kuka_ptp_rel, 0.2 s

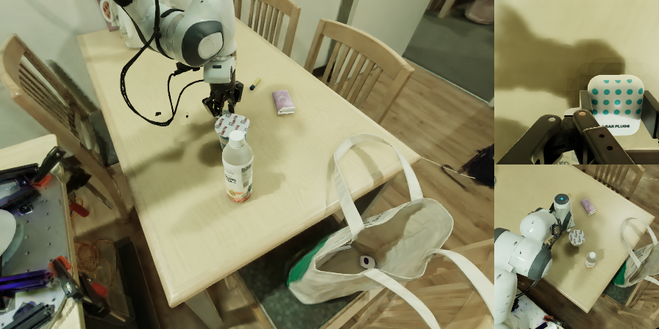R joints 5 43 8 -108 -13 151 99, 609 149 28, 1 0 -100, 97 25 1, 44. Camera 358 -423 556, 31 54 -78, 87 -50 0

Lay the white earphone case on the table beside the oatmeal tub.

PTP_REL {A1 0.07, A2 0.60, A3 -0.14, A4 0.82, A5 -0.12, A6 -0.11, A7 0.11}
GRIP(4.2)
